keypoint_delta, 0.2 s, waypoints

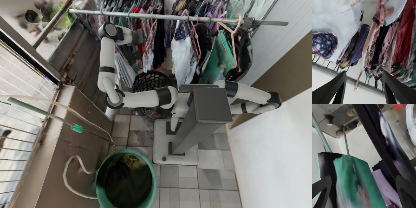R 387 978 574, 5 62 78, -86 -37 35, 89. L -90 506 675, 39 67 63, -91 37 17, 49. Camera 1606, -2 89 45, 100 2 0

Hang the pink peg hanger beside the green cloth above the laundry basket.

L493497469484495510494493516
